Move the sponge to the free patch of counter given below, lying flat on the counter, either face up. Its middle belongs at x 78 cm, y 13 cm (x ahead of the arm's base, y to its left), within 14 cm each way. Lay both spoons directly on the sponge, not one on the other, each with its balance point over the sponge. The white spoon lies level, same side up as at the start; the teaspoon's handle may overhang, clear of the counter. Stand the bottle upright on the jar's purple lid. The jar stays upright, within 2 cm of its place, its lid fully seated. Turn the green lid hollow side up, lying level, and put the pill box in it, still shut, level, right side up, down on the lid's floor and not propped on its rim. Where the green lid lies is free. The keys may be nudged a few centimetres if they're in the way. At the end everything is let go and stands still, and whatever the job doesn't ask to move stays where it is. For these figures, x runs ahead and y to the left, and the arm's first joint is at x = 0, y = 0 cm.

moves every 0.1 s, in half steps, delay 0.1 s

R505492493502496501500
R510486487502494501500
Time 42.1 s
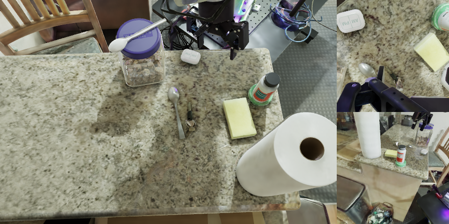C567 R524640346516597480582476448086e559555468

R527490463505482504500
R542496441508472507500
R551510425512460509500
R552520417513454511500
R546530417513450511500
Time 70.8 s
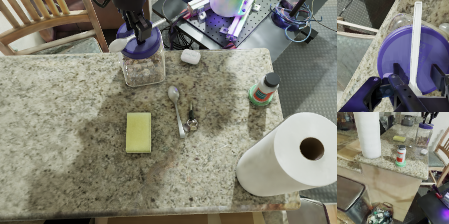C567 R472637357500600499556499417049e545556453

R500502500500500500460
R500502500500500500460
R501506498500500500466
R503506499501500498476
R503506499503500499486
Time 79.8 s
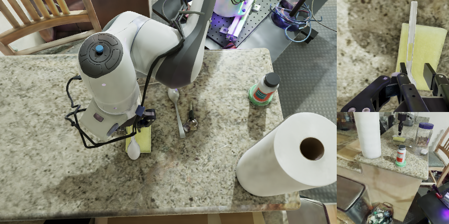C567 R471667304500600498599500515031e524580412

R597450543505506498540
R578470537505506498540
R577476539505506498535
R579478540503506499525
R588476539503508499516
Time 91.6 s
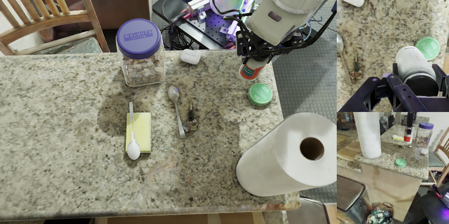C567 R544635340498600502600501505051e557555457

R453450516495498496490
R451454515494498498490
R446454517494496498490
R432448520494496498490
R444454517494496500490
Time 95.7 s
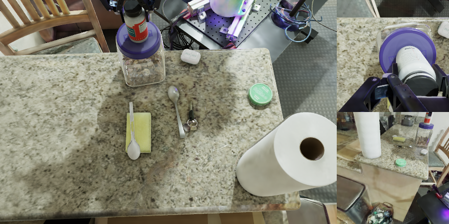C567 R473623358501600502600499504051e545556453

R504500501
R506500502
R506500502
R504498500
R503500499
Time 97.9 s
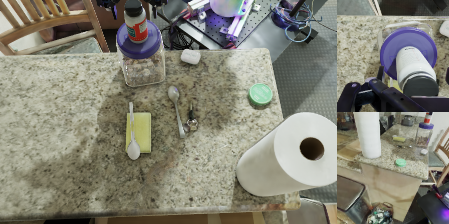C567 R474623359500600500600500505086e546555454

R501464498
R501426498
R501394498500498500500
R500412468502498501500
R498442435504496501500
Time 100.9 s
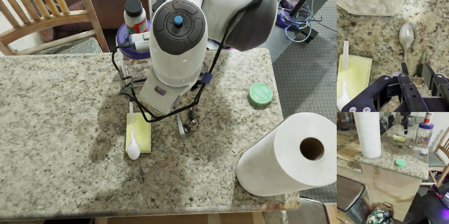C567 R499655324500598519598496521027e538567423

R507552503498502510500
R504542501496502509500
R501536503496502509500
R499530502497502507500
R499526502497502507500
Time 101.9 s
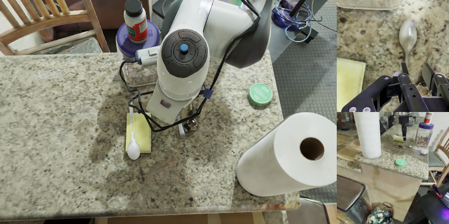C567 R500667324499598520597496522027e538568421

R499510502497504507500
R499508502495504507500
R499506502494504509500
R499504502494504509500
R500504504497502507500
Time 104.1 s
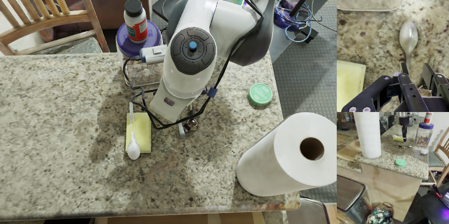C567 R501668325496598519598500521027e538567422

R498500495
R498498495
R497498497
R499498497
hold
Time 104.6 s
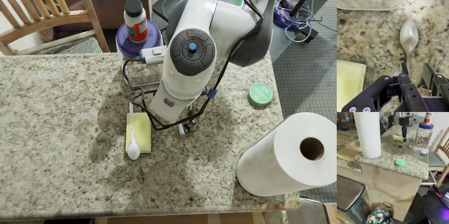C567 R500668325496598519598500521027e538567422

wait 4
R499504502
R497510501
R497516501
R495520502
R496522500498500499500
R496522500
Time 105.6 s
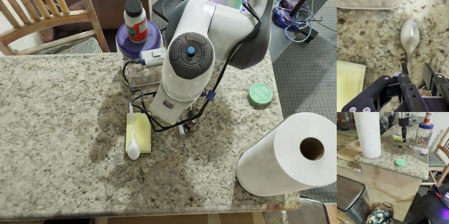C567 R500670325496598519598500521027e538568421

R495522502
R499522504
R500524506
R500524506
R502524507
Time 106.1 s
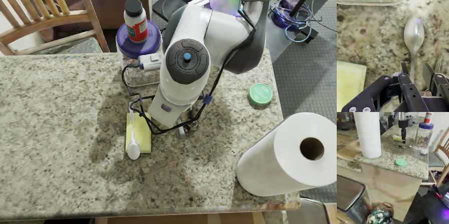C567 R499674324496598519598500521027e537569420

R501524509
R501524509
R503524510
R503522510
R503520510
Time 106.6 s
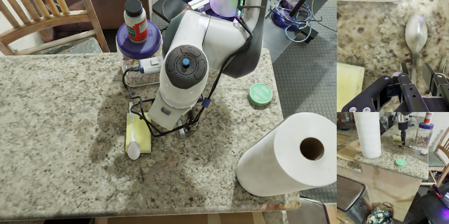C567 R499677324497598519598499521027e536570419

R500516511
R500516511
R500516511
R500516511
R503516510
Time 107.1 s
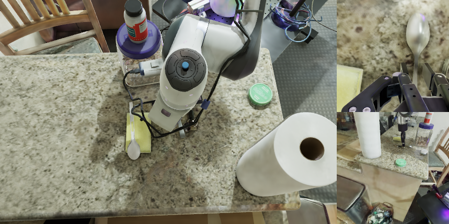C567 R499680324497598519598499521027e536571418

R503516510
R500500500
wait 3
R500502500
R500506500
R500506500500500500474
R501506503500500500474
R501506503500500500477
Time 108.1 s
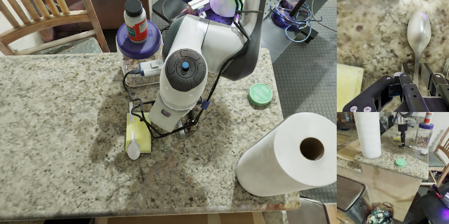C567 R499680323496598518598500521018e536571418

R503506503501500498487
R503506503501500498495
R503506503501500498495
R503506503501500498495
R503506503
R503506503
R503506503
R503506503
R503488503
R503470503
R506434490501502498495
R508398475503504499495
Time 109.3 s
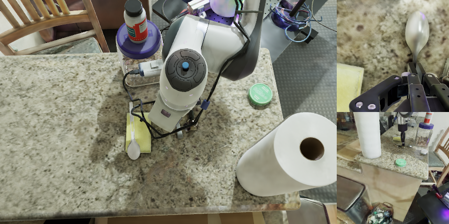C567 R499680323496598518598500522006e536571418

R506388451
R506396429501506498495
R505416416501508498495
R504448429501508496495
R483478429503510497495
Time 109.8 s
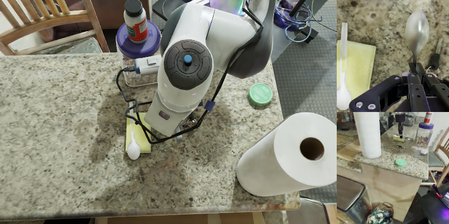C567 R498664315495598517598501522006e536573415

R463496430503510497495
R446502423503512497495
R453498439503510499495
R443504454503510499495
R439506470503508499495
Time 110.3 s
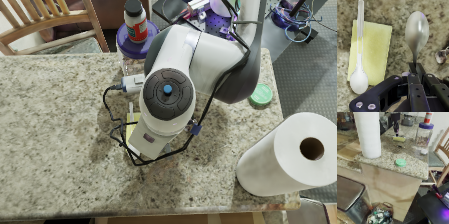C567 R491666304496598518598500519006e531584405

R437504480503508499495
R439502485501506498495
R459494488
R472496493
R484496496
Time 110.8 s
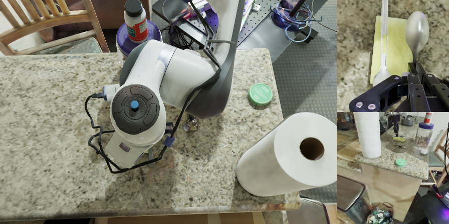C567 R481670301497598518599500515006e527593400

R490498498
R491498501
R491496501
R492496499
R494498498
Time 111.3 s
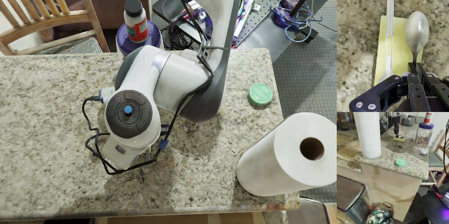C567 R479674301497598519599500515006e525595399

R495500496
R496498494
R497494492
R496490494
R496486494
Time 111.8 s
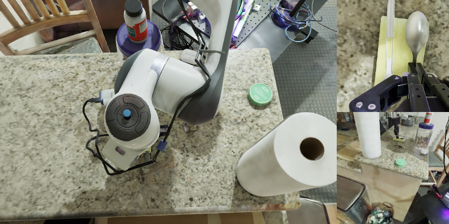C567 R479676302498598520599499515006e525596398

R496484494
R496484494
R498486495
R500488496
R501492498
R503494499
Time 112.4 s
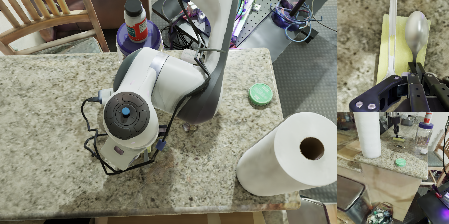C567 R478675301497598519599500515006e525596398

R504498501
R504498501
R503500503
hold
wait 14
R502498501502500501517
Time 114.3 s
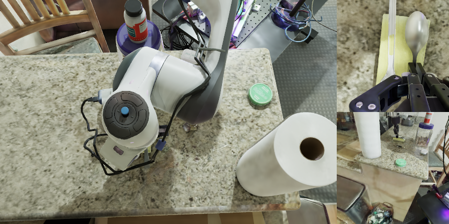C567 R478674301498598518599499515006e525596398

R500498500502500501517
R500498500500500500515
R499498497500500500505
hold
hold
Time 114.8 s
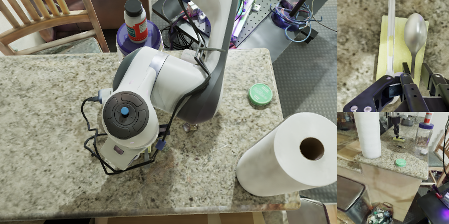C567 R478674301498598519599499515022e525596398

hold
hold
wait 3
R499486497
R499470497
R527458498492494499500
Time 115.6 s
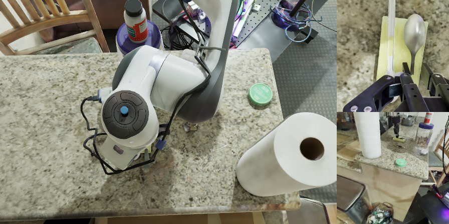C567 R478673301498598519599499515022e525595399

R553454495484490498500
R565460500482488497500
R582470509475484497540
R593480520472482493540
R600490529471480493540
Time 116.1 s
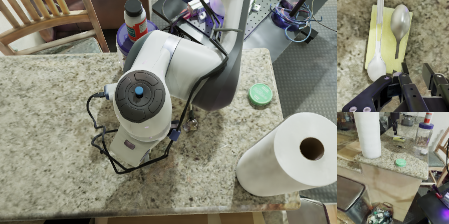C567 R486665298499599510598499521030e529587403

R606494542469478492540
R608496549467476491540
R596496551469480492533
R594498556467478491524
R596498557466476489514
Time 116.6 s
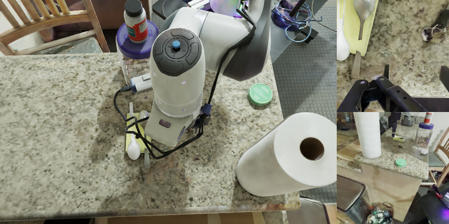C567 R503662299505600492594498534078e535572417

R580500553471480491505
R581500556469480490500
R583500556466478489500
R571502549471482493500
R570502556469480492500
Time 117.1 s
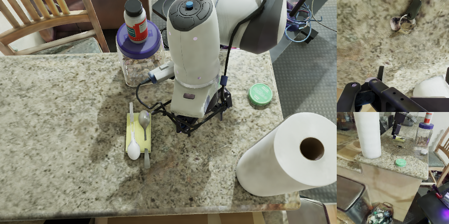C567 R519661304518595475588496547086e540563429

R576502558468478489500
R563502553473482492500
R563504559473482492500
R566504562471480491500
R558506555475484492500
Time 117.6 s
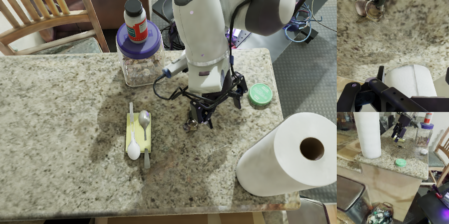C567 R533660310533587463580495559086e546559438

R559508562475484492500
R562508567474482490500
R557510563478484491500
R562512572478482489500
R568512578479480487500
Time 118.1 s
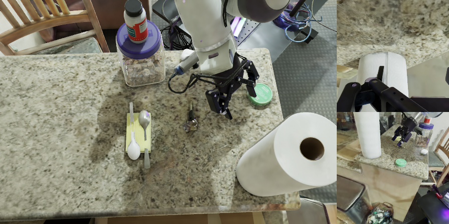C567 R545660317547575454572497569086e550557446

R571512577482480486500
R570514584484482487500
R564516583485484488500
R557516580487486489500
R546518574488488491500
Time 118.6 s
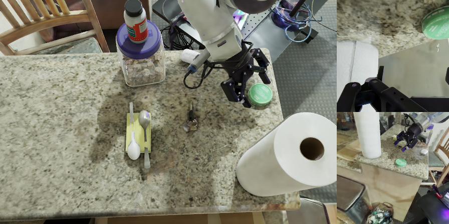C567 R557660327560563452563499577086e553556451

R535522563492490493500
R527526556493492495500
R522526547497494497500
R518526541497496497500
R515524538
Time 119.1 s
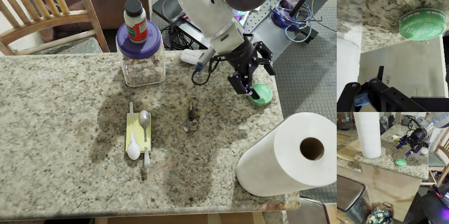C567 R563662334567556452558500581086e554555454

R509526532
R506530528
R505532526
R504532523
R503528520
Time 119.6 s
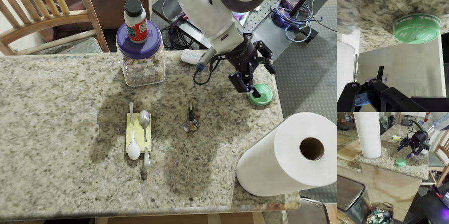C567 R564664335568555452558500582086e554555454

R502526518
R500524517
R500524517
R500524517
R500522515
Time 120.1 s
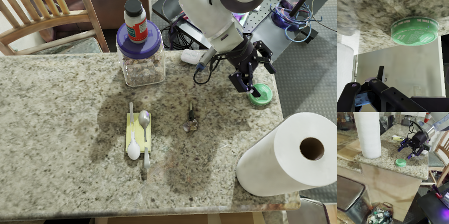C567 R565665336568555452558500582086e554555454

R499516508
R499510504
R496504499
hold
hold
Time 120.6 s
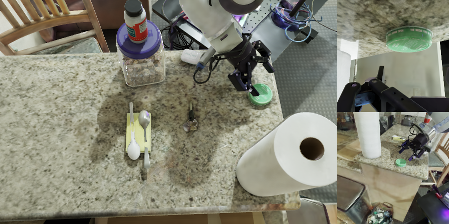C567 R565668338568556452558499582086e554555454

hold
hold
hold
R504514489
R507526483
R508532480
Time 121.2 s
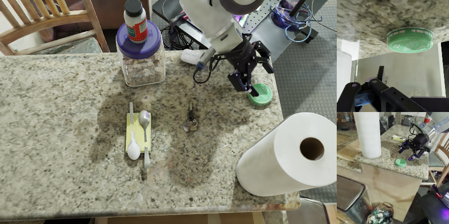C567 R565668338567556452558500581086e554555453

R505536481
R503534482
R500530485
R500526485
R499518487
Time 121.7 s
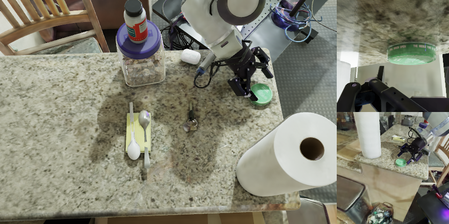C567 R565674337567556452558500581086e552556449

R501516487
R501516487
R501518487
R501514487
R501510487
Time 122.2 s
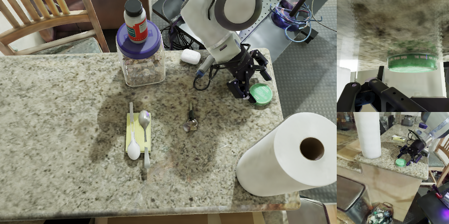C567 R565677337567556452558500581086e551557446

R501504487
R500502489
R499500491
R500500494
hold
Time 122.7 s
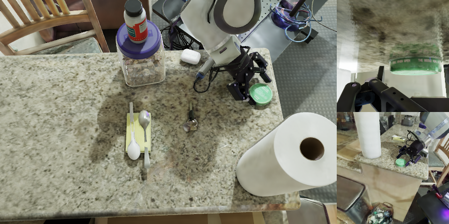C567 R565678336568556452558500582086e550557444

hold
hold
hold
hold
R497500501500500500460
R497500501500500500460
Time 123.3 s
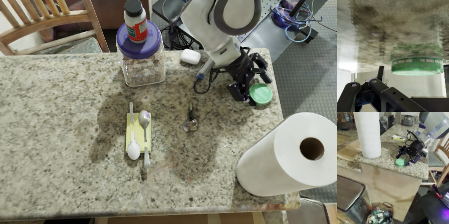C567 R566678335568556452558500582085e550557444

R497500501500500500460
R497500501500500500460
R499500502500500500460
R499500502500498500460
R499500502500498500460
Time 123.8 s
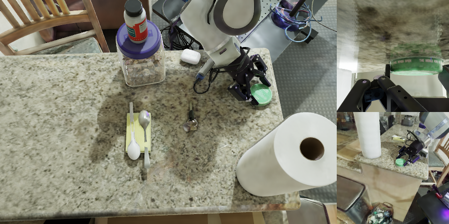C567 R565678335568556452558500582070e550557444

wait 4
R501486503503498503490
R501472503506498507490
R496462505514496518490
R493452508522498530490
R485452511528498539490
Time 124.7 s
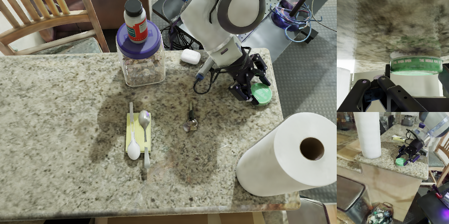C567 R565677335566560456555500583070e551557445

R482452514530500544490
R478460517529500546490
R476470518529502546490
R473478519527502545490
R472482517527502545490
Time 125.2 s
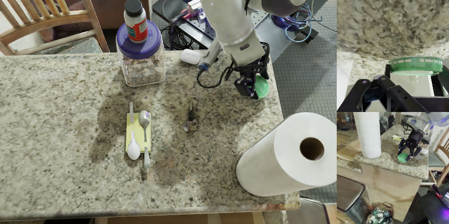C567 R561671338548583472550500586070e556555453

R468486515525502546490
R466486515525502546490
R468488515525502546490
R470486516525504544490
R473486519527504545490
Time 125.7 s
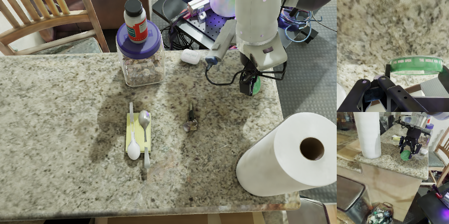C567 R556670341521597487547501588070e559555454

R472488517527502545490
R472490517527502545490
R471494512525502544490
R472496511525504544490
R470496510525504546490
